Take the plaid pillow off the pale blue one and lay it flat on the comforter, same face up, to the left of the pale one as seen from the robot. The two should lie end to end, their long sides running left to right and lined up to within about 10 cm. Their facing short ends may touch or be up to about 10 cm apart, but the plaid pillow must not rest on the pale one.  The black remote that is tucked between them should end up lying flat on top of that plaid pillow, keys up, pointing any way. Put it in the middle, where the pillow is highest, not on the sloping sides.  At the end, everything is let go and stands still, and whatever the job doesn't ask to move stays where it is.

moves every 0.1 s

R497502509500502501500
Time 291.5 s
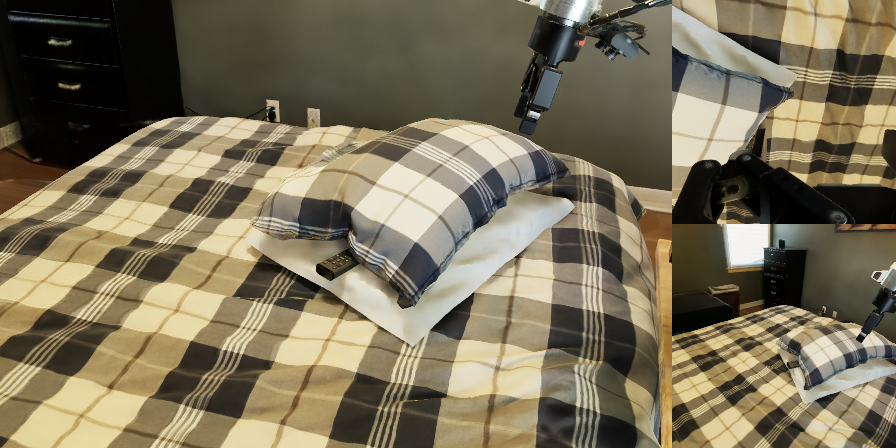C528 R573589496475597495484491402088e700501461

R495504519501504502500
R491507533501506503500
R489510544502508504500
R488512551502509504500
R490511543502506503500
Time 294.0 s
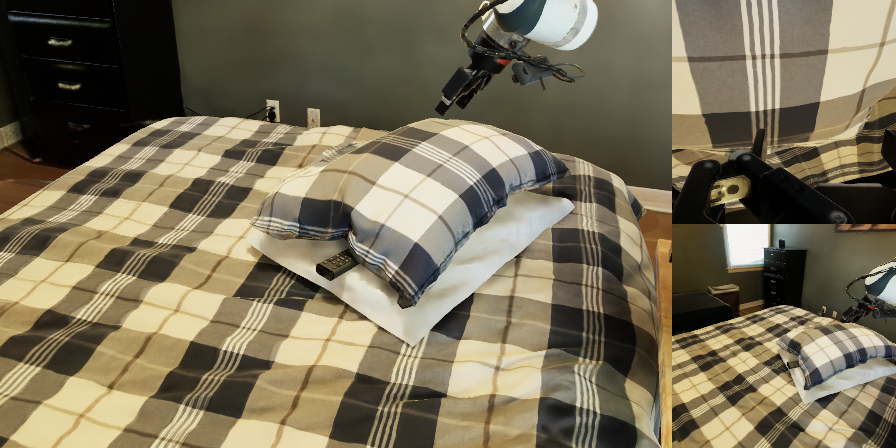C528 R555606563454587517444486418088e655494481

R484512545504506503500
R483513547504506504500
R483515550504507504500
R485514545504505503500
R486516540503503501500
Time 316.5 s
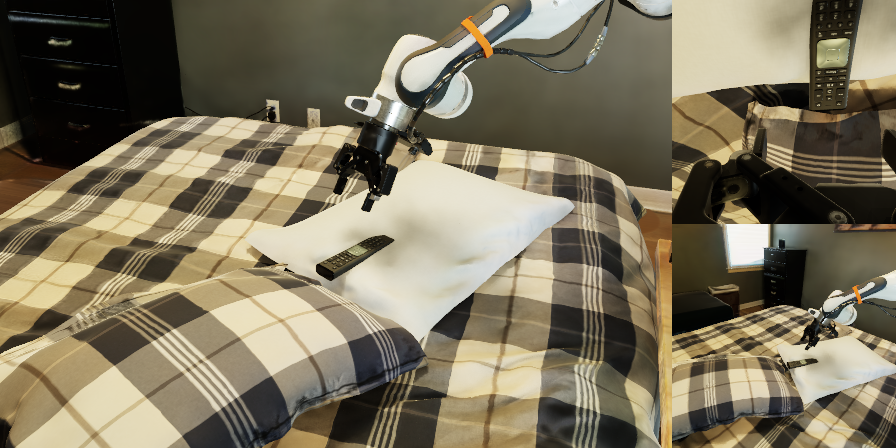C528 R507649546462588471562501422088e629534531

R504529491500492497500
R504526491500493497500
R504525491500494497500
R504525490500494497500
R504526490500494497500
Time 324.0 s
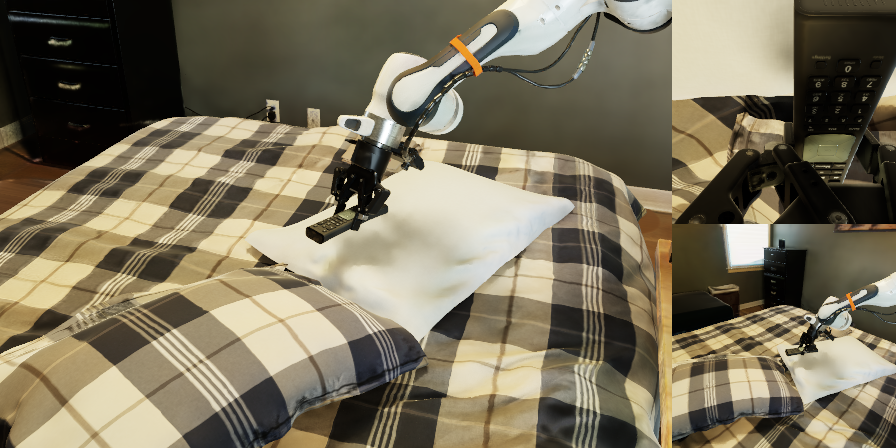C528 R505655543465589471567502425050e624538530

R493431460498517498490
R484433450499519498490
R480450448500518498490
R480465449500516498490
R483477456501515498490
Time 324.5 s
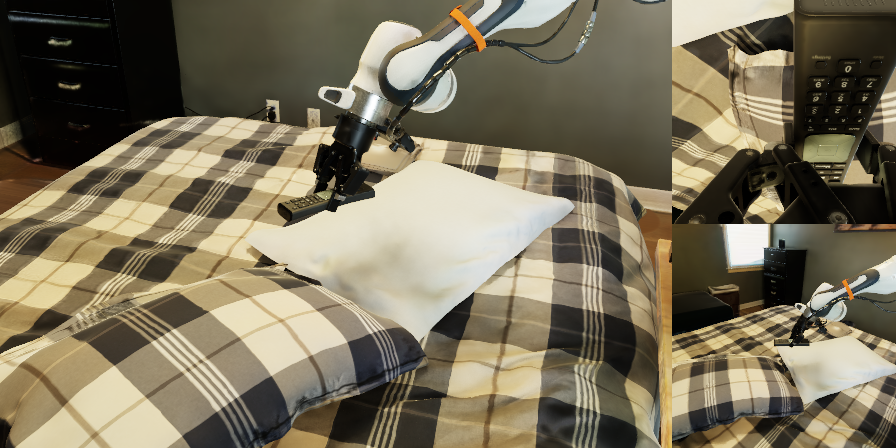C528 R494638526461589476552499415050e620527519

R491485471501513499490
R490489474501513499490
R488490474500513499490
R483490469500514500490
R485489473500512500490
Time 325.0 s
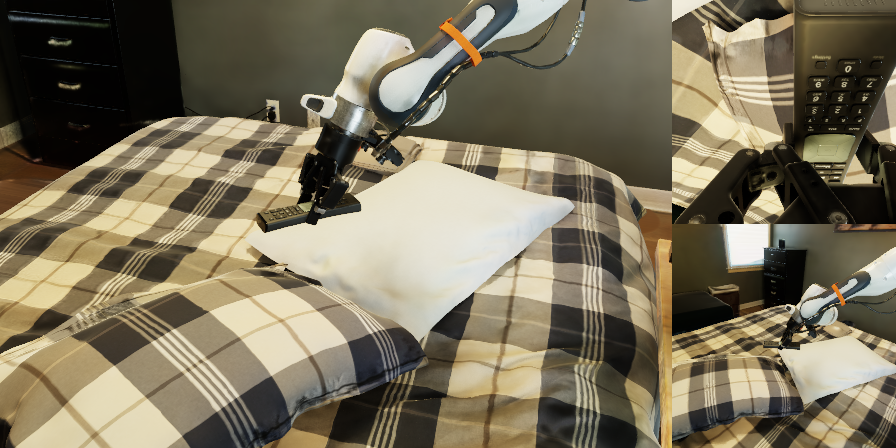C528 R486638514459589481540499409050e613525510

R482487472501512500490
R479487473501513500490
R476487471501514500490
R480487475500512501490
R479487474500511501490
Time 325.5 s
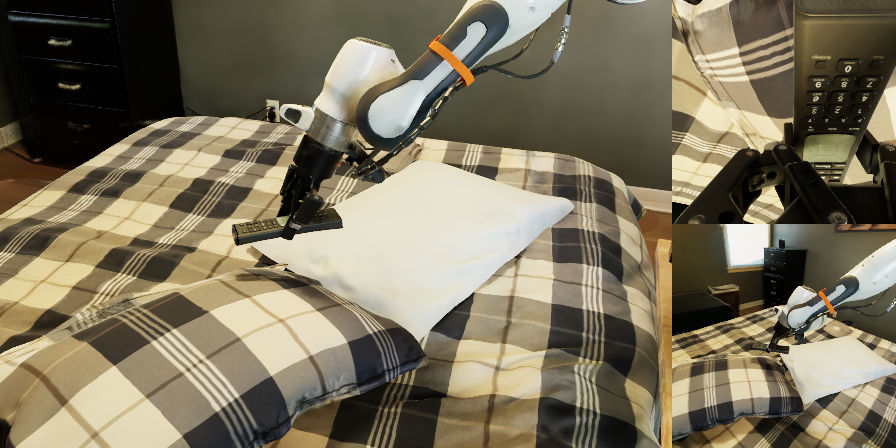C528 R477637501458590486529499404050e606526499

R477488475500512501490
R474490474500513501490
R477491477500511501490
R474493475500512501490
R472495475500512501490
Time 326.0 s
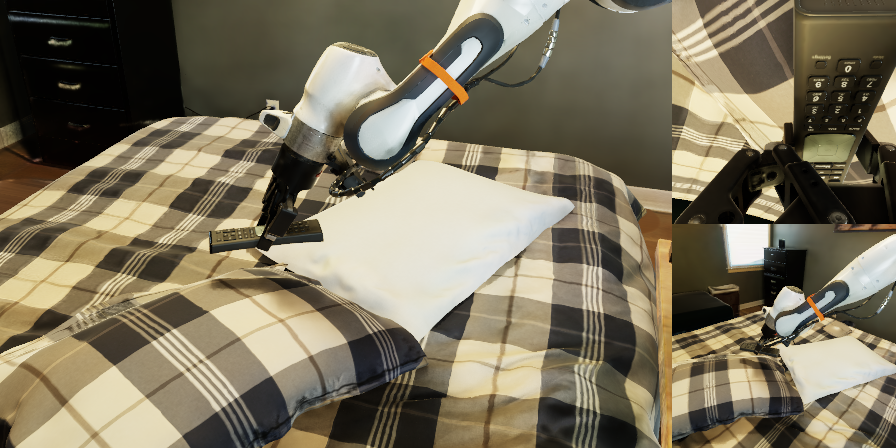C528 R468635489456590493517500401050e601528488

R469496472500513501490
R474497477499511501490
R473497475499509500490
R472497476499506500490
R469496474499505500490
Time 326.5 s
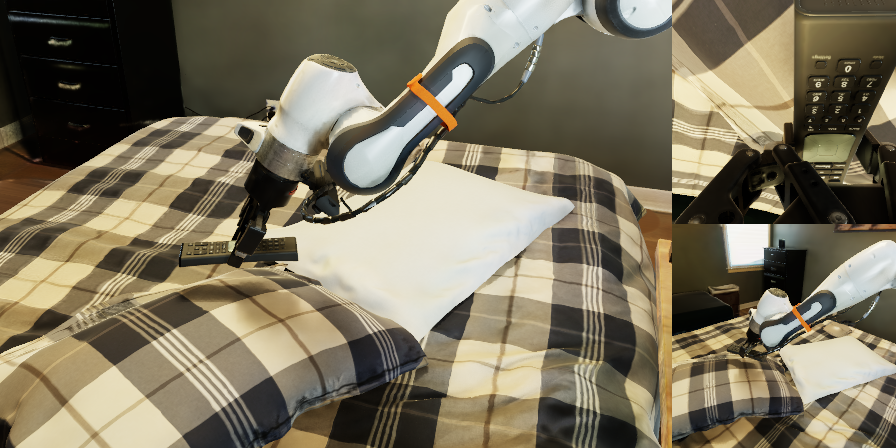C528 R459635477455589497508501400050e595533478

R473497479499504500490
R472499478499504500490
R470501477499504499490
R467503474499503499490
R473502480499503500490
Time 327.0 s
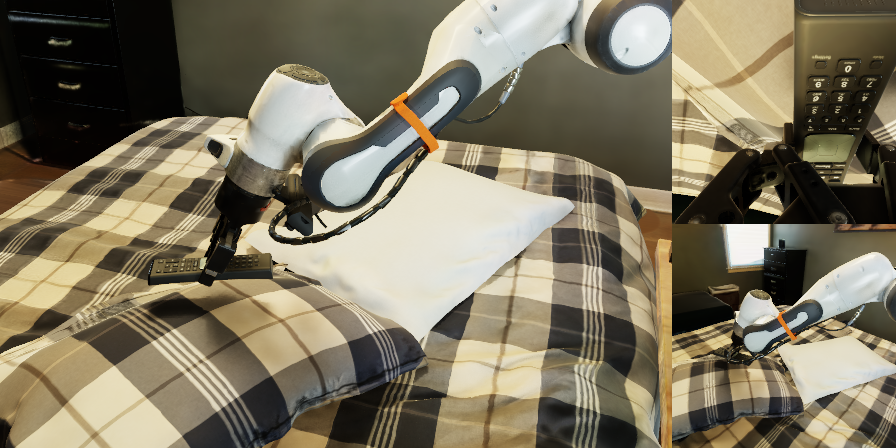C528 R450636465455589498508501400050e590542471

R474505483498503501490
R477508488498503500490
R478509490499503500490
R482506494499503500490
R485507497499503500490
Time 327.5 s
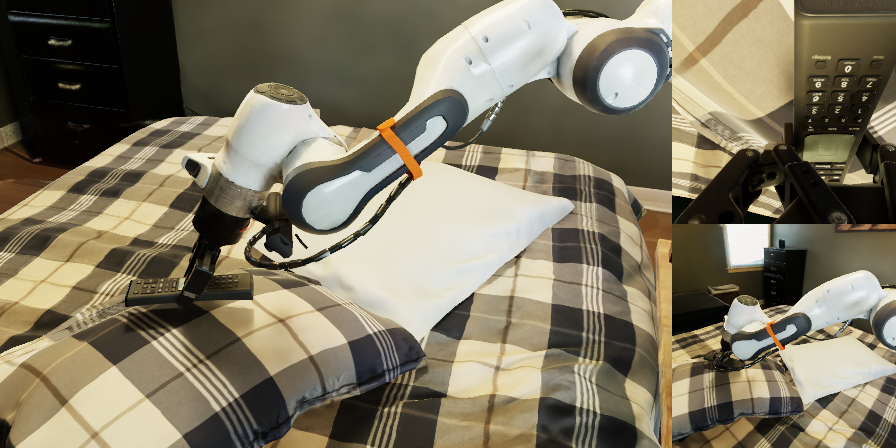C528 R443640457455589497508501400050e586553467

R489507500498503500490
R491507503498504500490
R493506504498504500490
R495503505499503500490
R496503505499503500490
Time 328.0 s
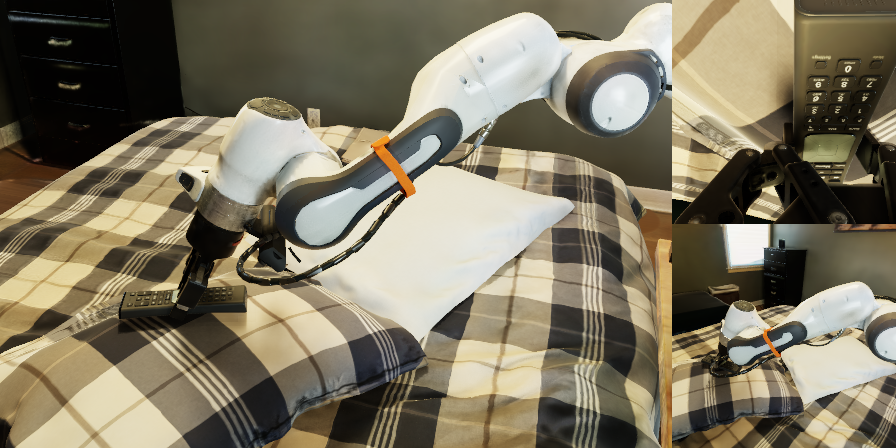C528 R441644456455589497508501400050e585559466

R497503506499503500490
R498504506498503500490
R498502507498503500490
R498500507498503500490
R498497507498503500490
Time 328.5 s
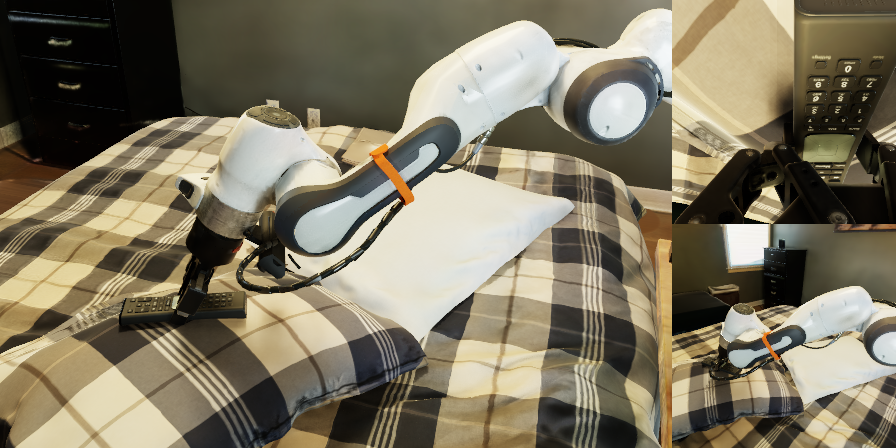C528 R441647456455589498508501400050e585562466

R498496506498503500490
R499496506498503500490
R499496506498503500490
R499496506498503500490
R500497505
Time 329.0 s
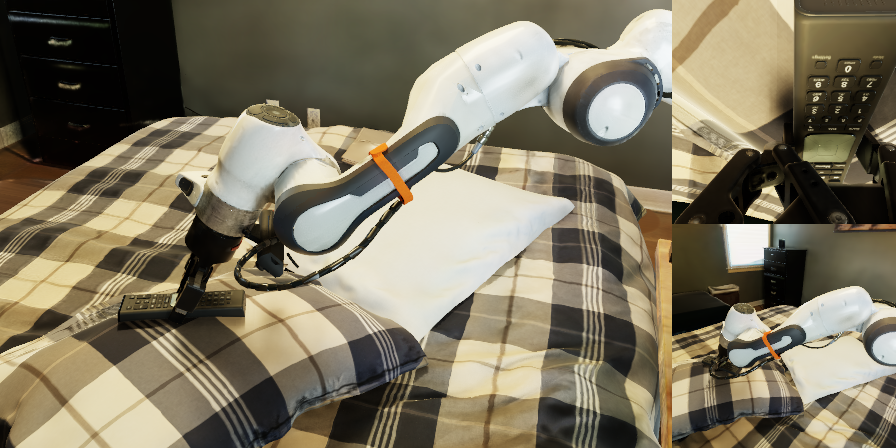C528 R440646457455589498506501400050e584562466

R501498503
hold
R502499498
R502499497
R502499497
R502499498
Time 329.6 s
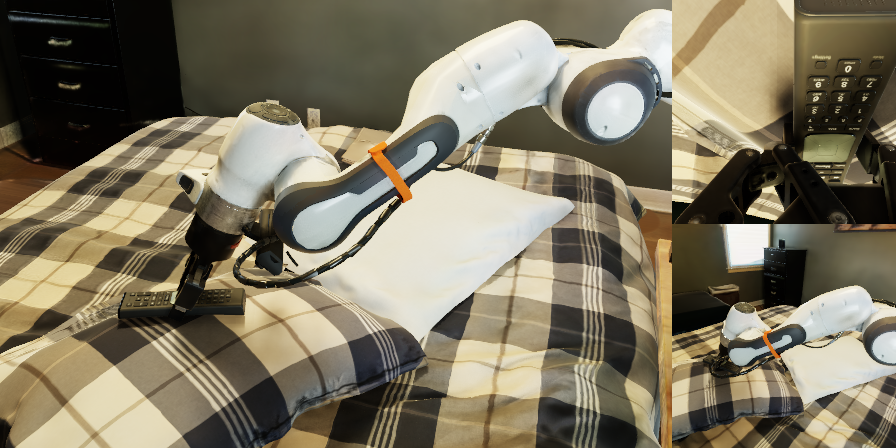C528 R440646458454589498505500400050e584562467

R501499499
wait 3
R501500500
R501502500
R501503500500499500531
R501503500501499500531
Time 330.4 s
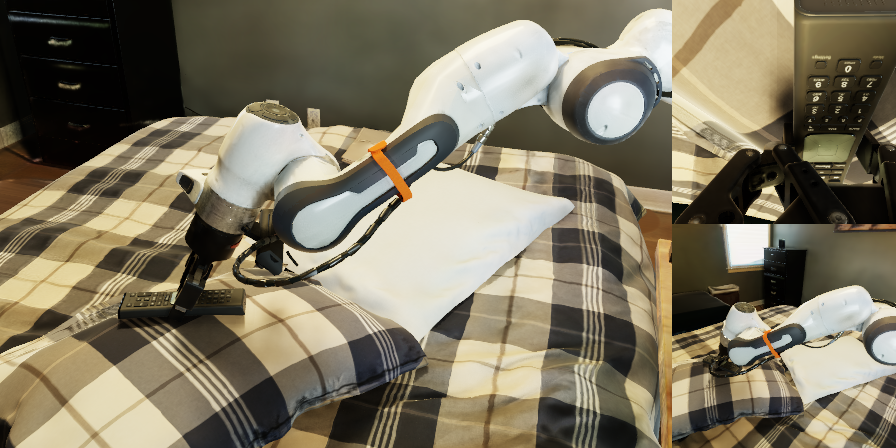C528 R440646457455589497504499400053e584562467

R501503500501499500531
R501503500501499500523
R501503500501499500515
R501503500501499500506
R501503500
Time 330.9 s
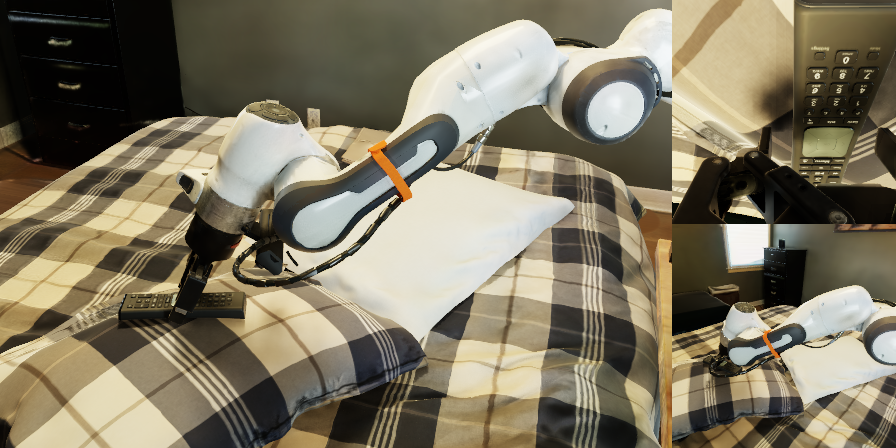C528 R440646457455589497504499400081e585562467

R501503500
R501503500
R501503500
hold
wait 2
R499498500500500500508
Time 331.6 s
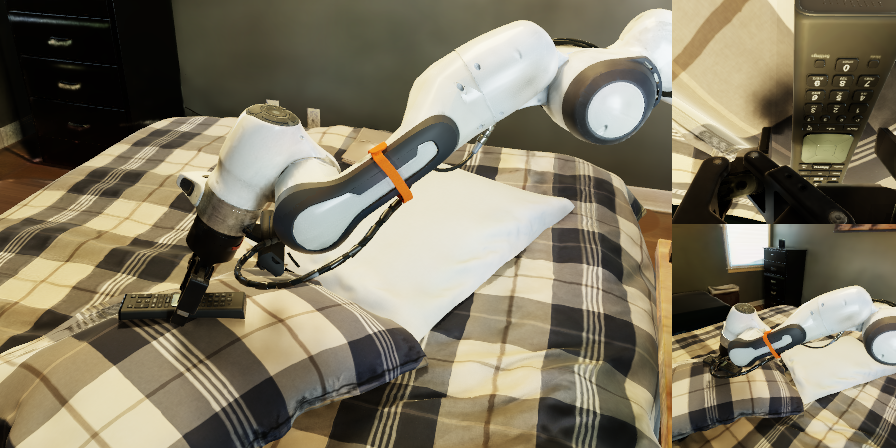C528 R441647457455589497505500400081e585561467

R499497501500500500508
R507481501500500500506
R516464502
R525446499499493503500
R533433497499486504500
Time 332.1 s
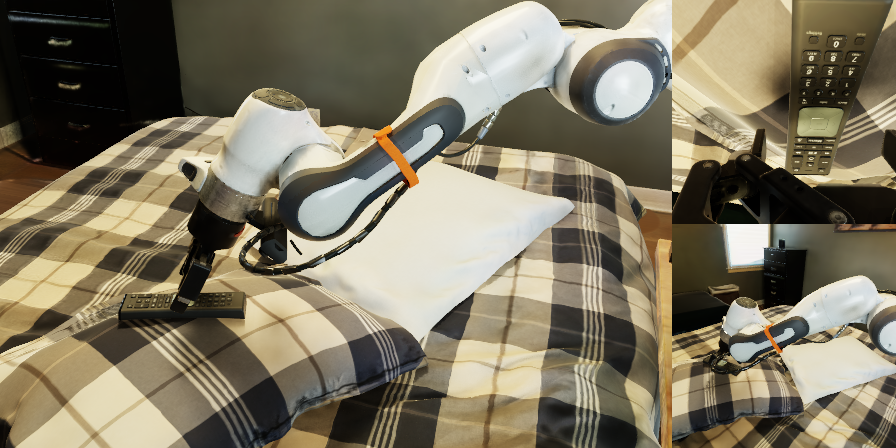C528 R442638457452588496509500400089e587553468

R537429489498480505500
R539429481497476505500
R537431472497474506500
R533434468497473507500
R525455477498481505500
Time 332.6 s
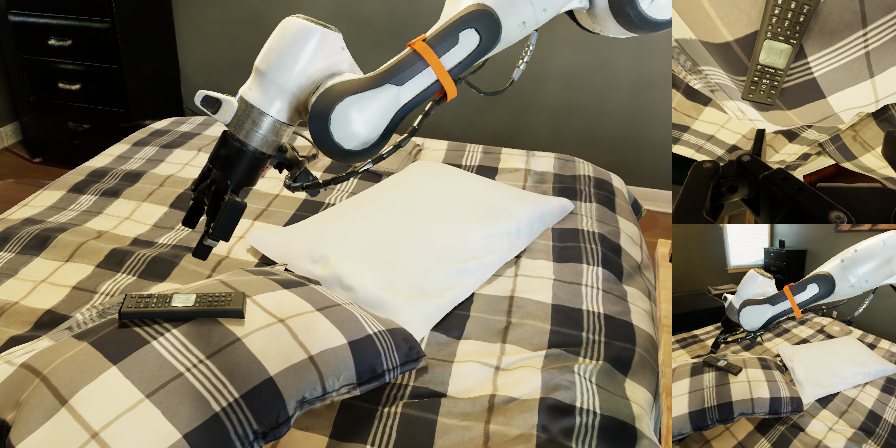C528 R450614450449584480535499406089e595532475

R518475488499490503500
R511493497499496501500
R506500500
R502500501
R500497503
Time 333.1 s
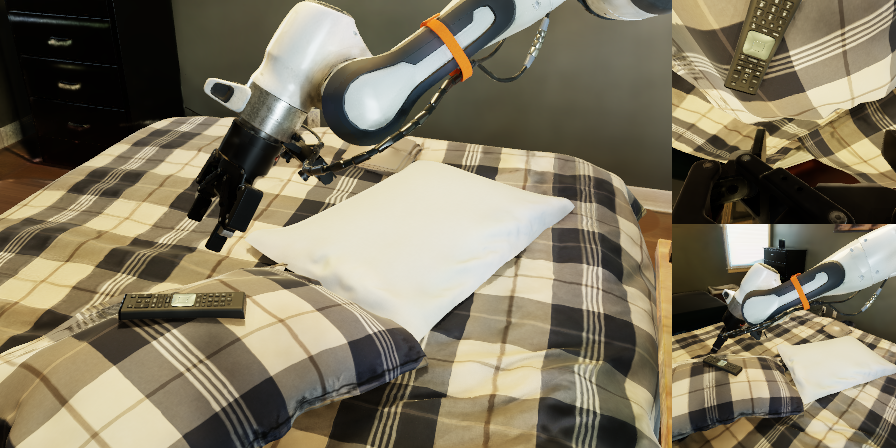C528 R454609446450583475544500410089e599527477

R500496503
R500496502
R500497500
R500498499
hold
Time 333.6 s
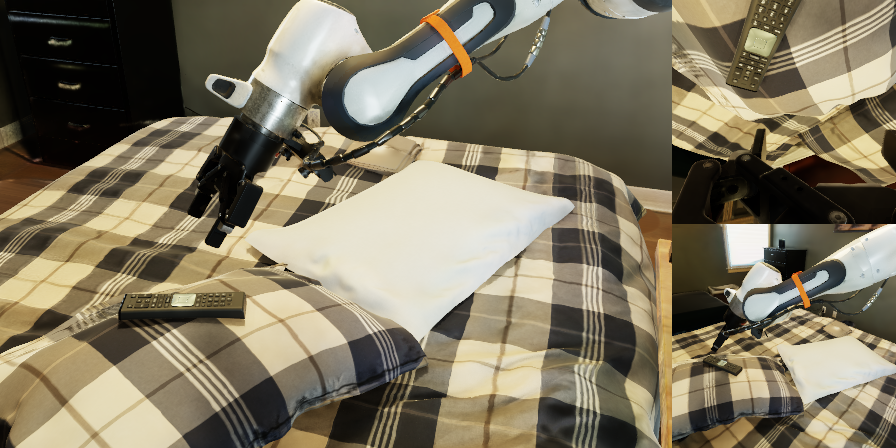C528 R454608447449582474544499410089e599527478

hold
hold
hold
R509505492500506499489
R518509483499512498489
R528513475498518496477
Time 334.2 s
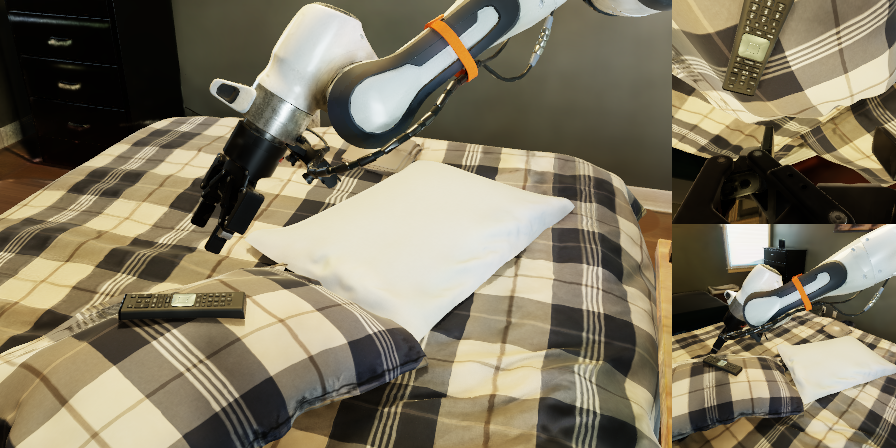C528 R456610444448582476539498408077e600525476

R534514469497522495485
R532511475498520495487
R532511477498521495481
R532513480498522495486
R528513483499520496488
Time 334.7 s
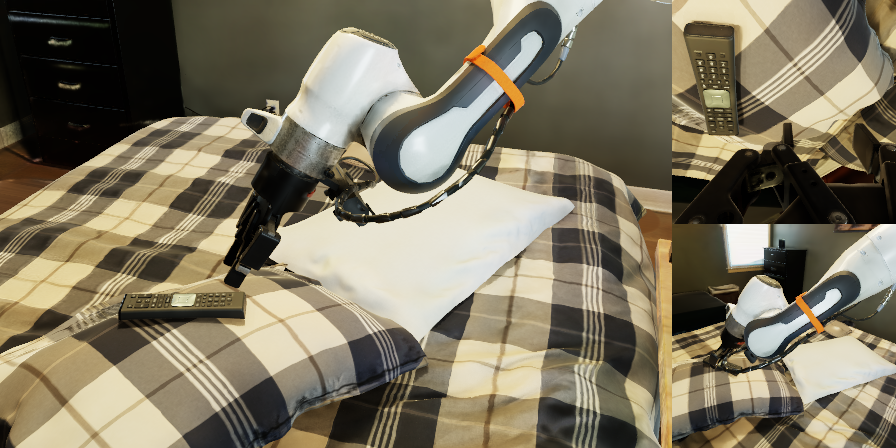C528 R467616433450585485516492402049e605519464

R528517480499520497482
R529520478498521496485
R525518480498519497488
R524521478498520497482
R524524478498521497485
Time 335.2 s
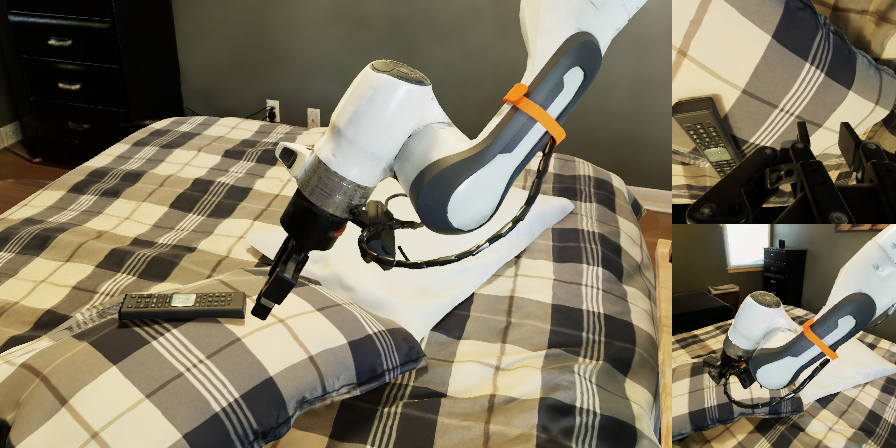C528 R478624425452588494491488401025e609517453

R520522481499519497488
R519527480499519497482
R517532481499520497485
R512532484499518497488
R510537484499519496495
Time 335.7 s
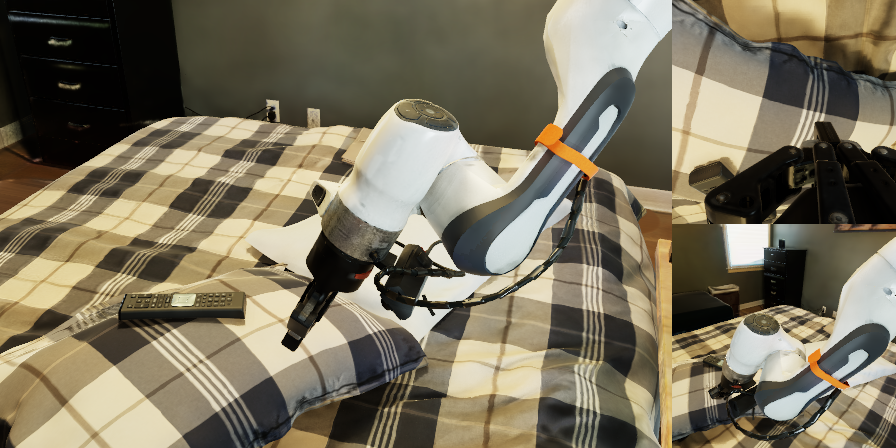C528 R487634419456590501468485407002e611519443

R508541484499520496500
R505537486500519496500
R502541486499519496500
R499543486499519497500
R496541487499517497500
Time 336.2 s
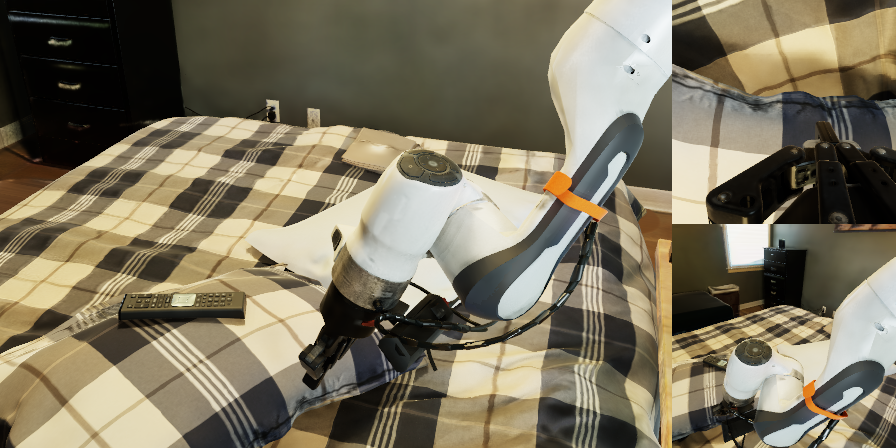C528 R493648416463593507446485417000e610525435

R492545488501512499500
R490548489502507500500
R489551490502504500500
R487542490
R485543490
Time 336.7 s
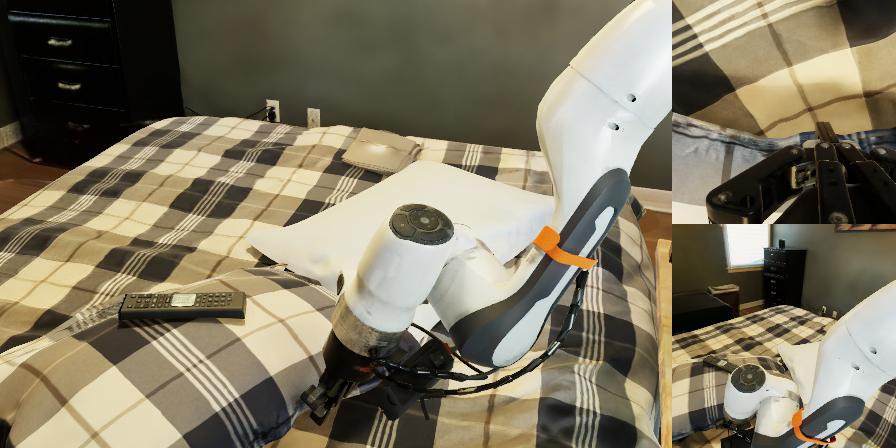C528 R495664416466594511440487421000e606534430

R484545489
R484550489
R485543489
R478542496
R472540502
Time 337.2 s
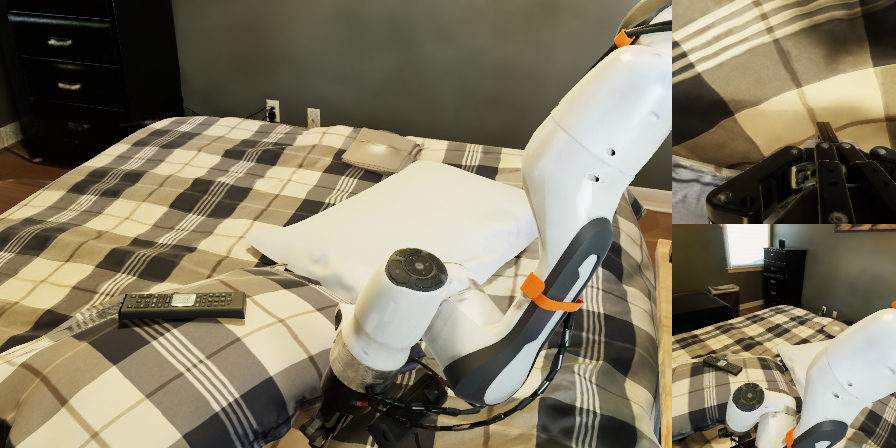C528 R494677418466593512439488421000e601544428

R466530507
R464521509
R466514507
R469509504
R471507505
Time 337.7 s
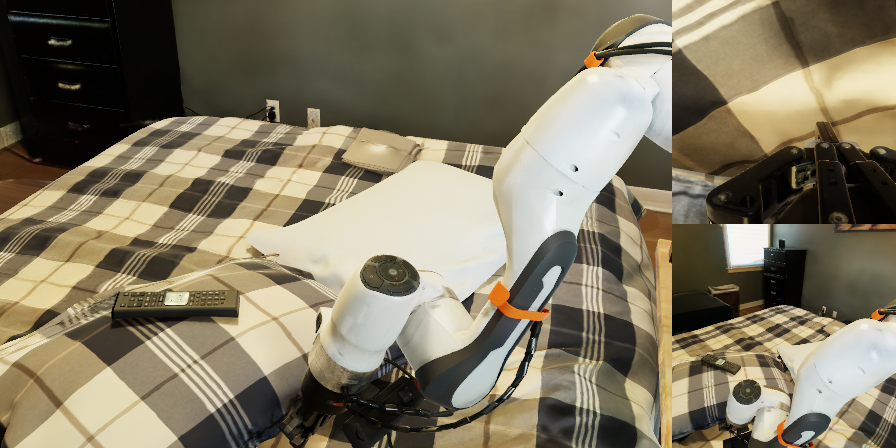C528 R486682423465593511438486423000e596551432

R472507506
R472507508
R473507508
R473508508
R474508508
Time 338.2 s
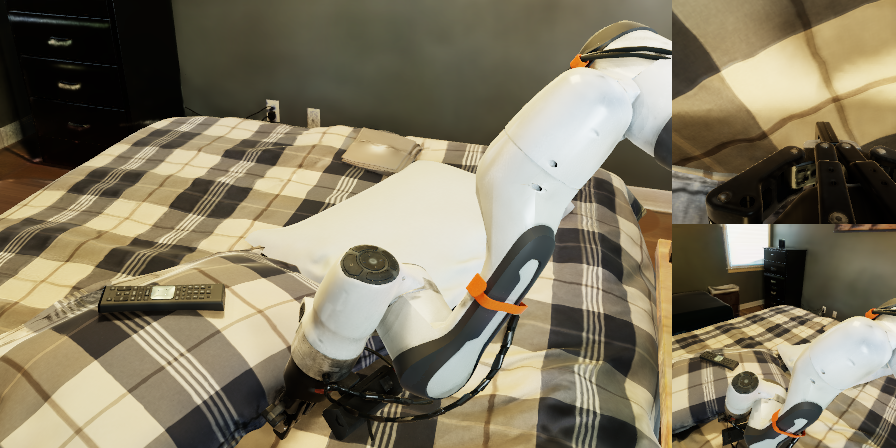C528 R480682429465593511438486423000e593554436

R475509508
R475510508
R475510508
R475511508
R479511504
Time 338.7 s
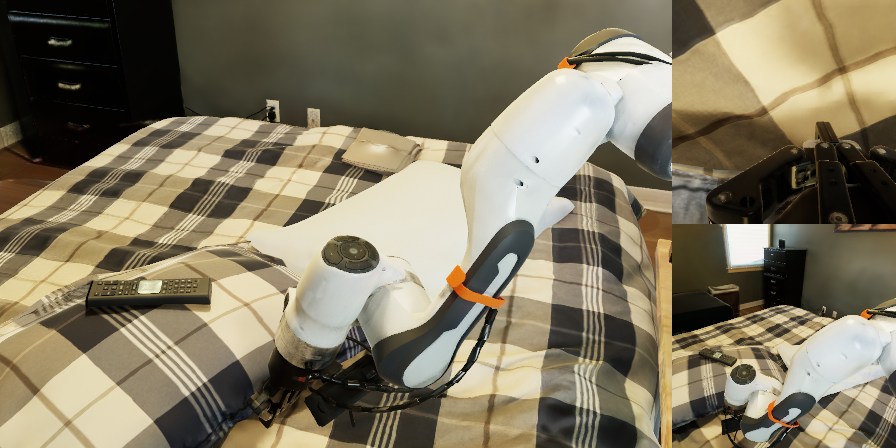C528 R474681434465593511438486423000e591557440

R480511504
R482511503
R482511502
R485511500
R485511500
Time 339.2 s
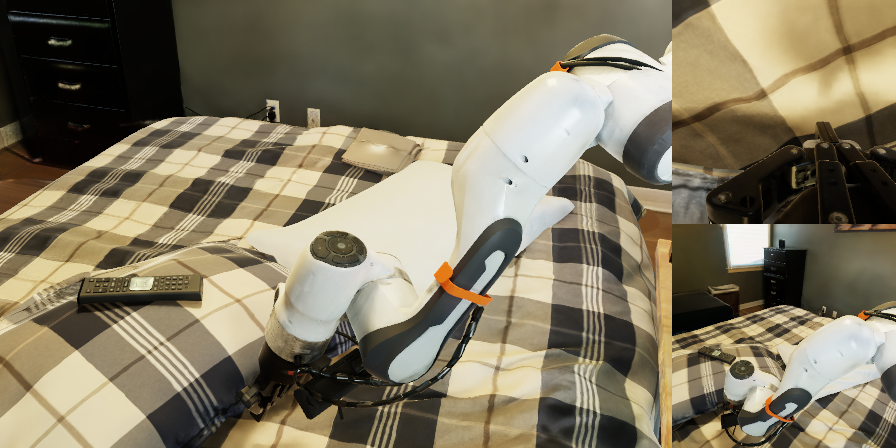C528 R471681436464593511438486423000e590559442

R485511501
R485511501
R484511502
R486511501
R488511499
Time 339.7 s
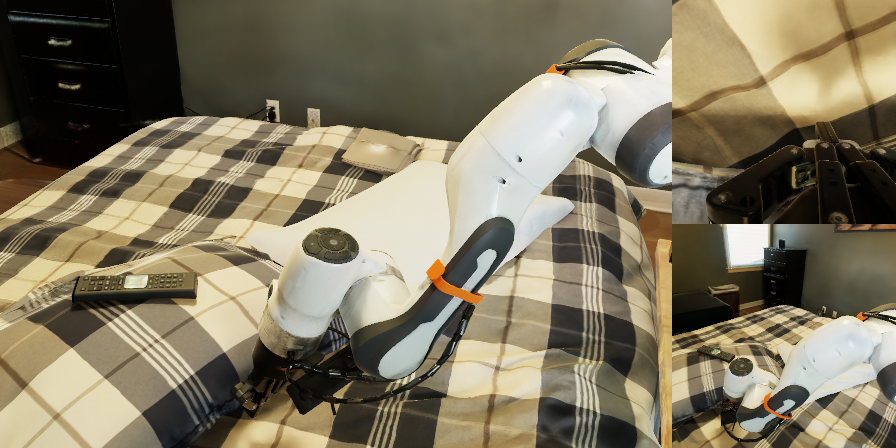C528 R468681438464593511438486423000e589561443

R491512497
R492512496
R493510496
R493509495
R493509495
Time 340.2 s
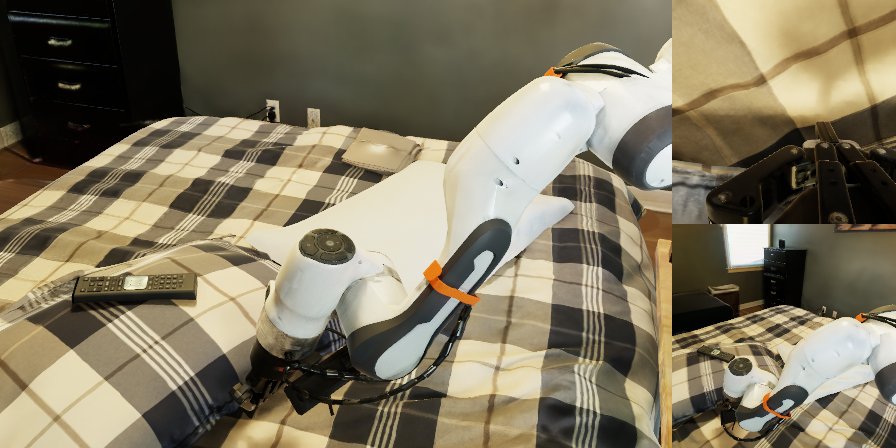C528 R468682439465593511438486422000e589562444

R493509495
R493508495
R493508495
R494507494
R495507494
R497503491
R500500489
R505494484
R510488479
R517473473
R524460468
R522437472500500501521
R521420478500501501521
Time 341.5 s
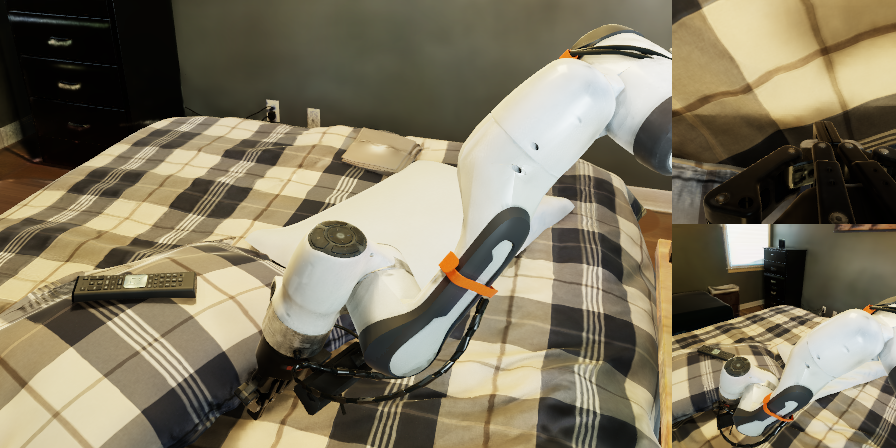C528 R471673431464593510441486421008e592554440

R517410487500501501540
R516432494500502499536
R516433497500502498528
R514431497500501498540
R511423496501500499538
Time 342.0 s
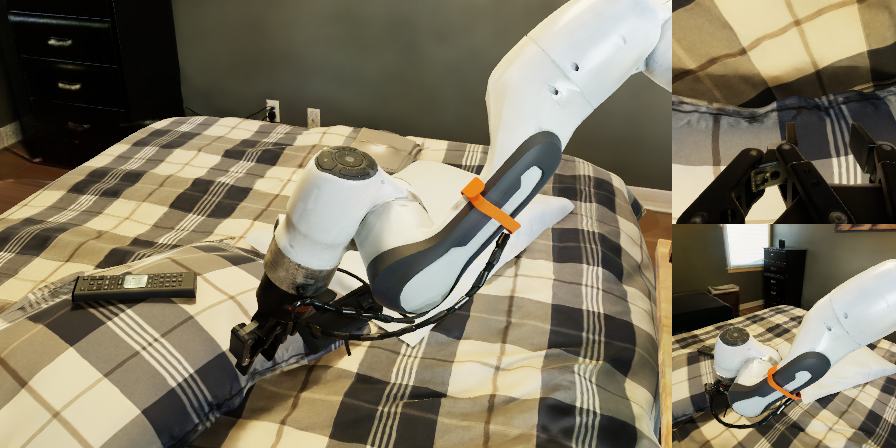C528 R472647430464593510439485422050e599536440

R511414495501499499540
R511410495501499499534
R511434495502499499525
R511460496502499499517
R509484497503499499509
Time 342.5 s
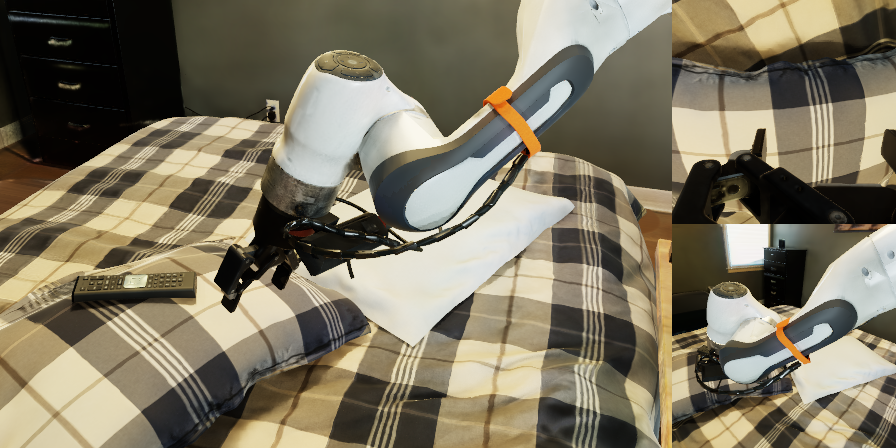C528 R473623429464593509439484423088e607524442

R507497498503498499500
R504499498503498500500
R502496497503499500500
R501494496
R501494497
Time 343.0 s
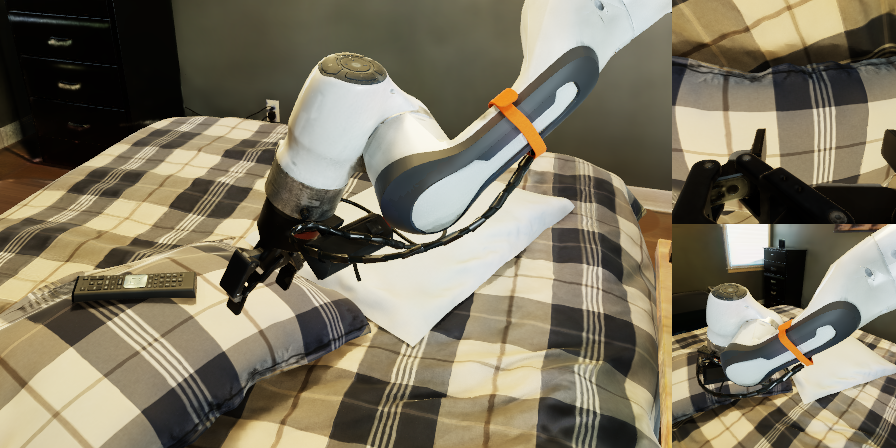C528 R475623429465593511440486421088e607523442

R500495498
R500496500
R500498501
hold
hold
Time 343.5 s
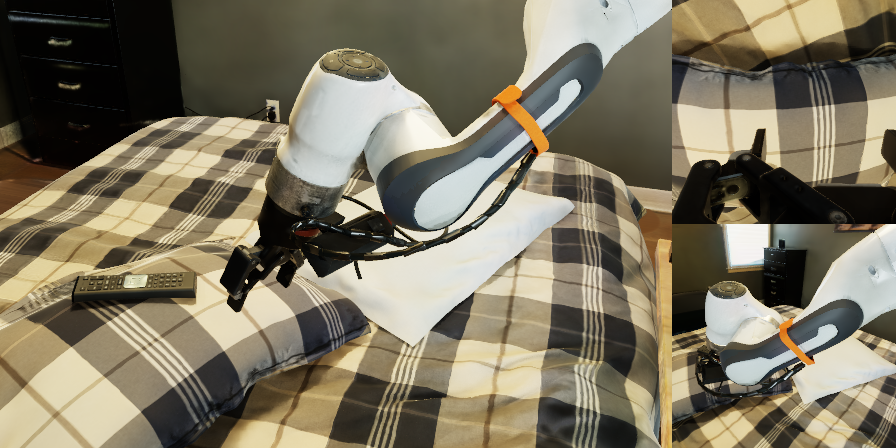C528 R475622429465593511439487422088e608523442

hold
hold
hold
hold
hold
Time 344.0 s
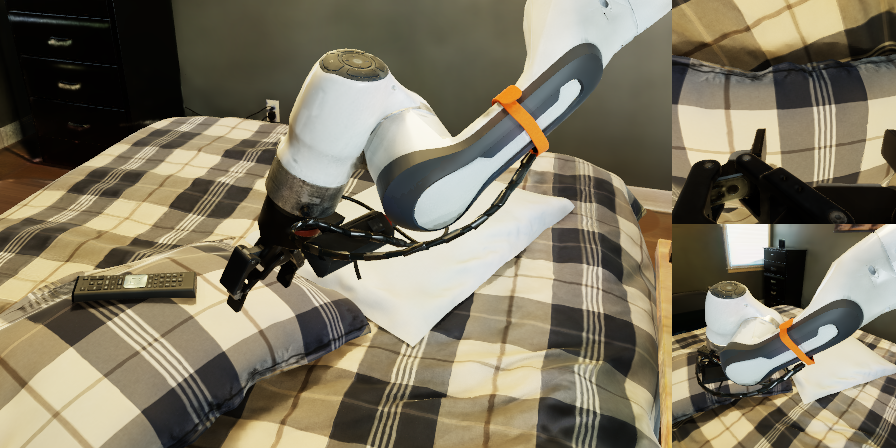C528 R475622429465593511439487422088e608523442

hold
hold
hold
hold
hold
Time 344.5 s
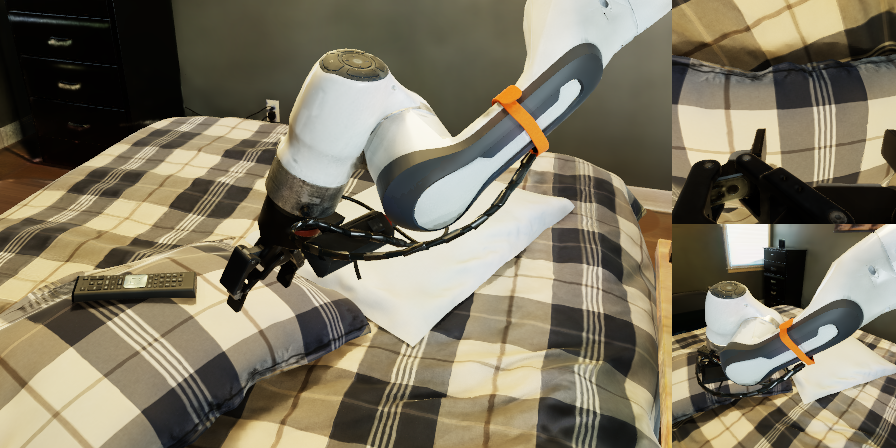C528 R475622429465593511439487422088e608523442

hold
hold
hold
hold
hold
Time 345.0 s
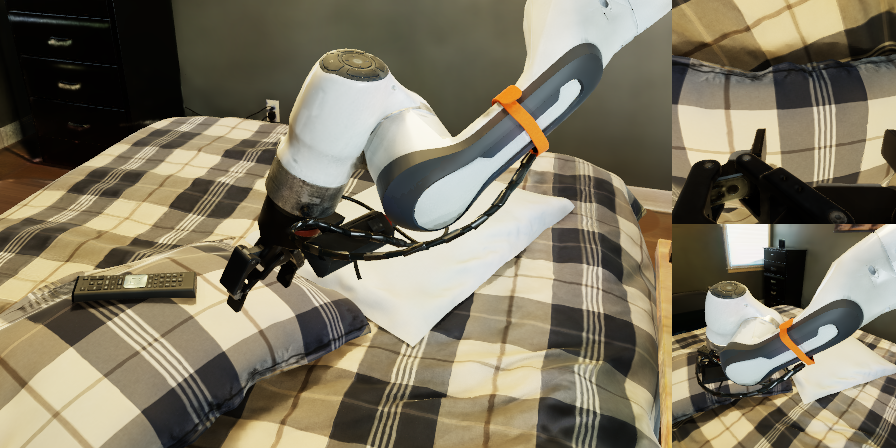C528 R475622429465593511439487422088e608523442

done
